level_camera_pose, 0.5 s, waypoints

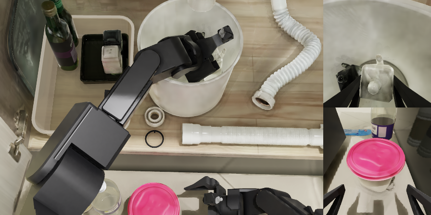R 69 1121 230, -92 40 4, 4 0 100, 99. L 110 874 526, 52 74 43, 44 21 -88, 45. Camera 1234, 0 91 42, 100 0 0
R517780308408540504504500600099 L527718382552574543544521412045

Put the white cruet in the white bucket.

R517780308409541504504500600099 L529724384551575542543520412060
